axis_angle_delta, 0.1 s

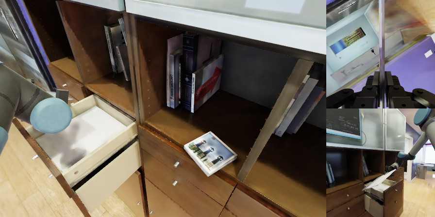R 522 121 99, -1 96 -27, -51 -23 -83, 6. Camera 458 -510 430, 59 49 -64, 64 -77 0

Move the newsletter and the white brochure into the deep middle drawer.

position: -7.6 9.1 -2.1; rotation: 0.86 0.50 -0.12 5.0; gripper: 0.0
